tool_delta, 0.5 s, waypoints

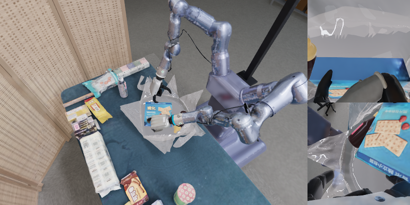R 65 893 664, 69 64 -33, -71 54 -45, 87, tips -22 82 132, -38 155 137, -36 84 91, -54 79 83, -68 78 71. L 26 924 500, 1 83 55, -100 0 3, 89, tips 21 78 135, 30 156 142, 30 73 86, 44 80 72, 60 82 59. Camera 1007, 0 82 58, 100 0 0

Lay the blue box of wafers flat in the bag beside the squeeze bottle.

R479523527500499499506t500501499 L518500536500499500505t500501500i500499500
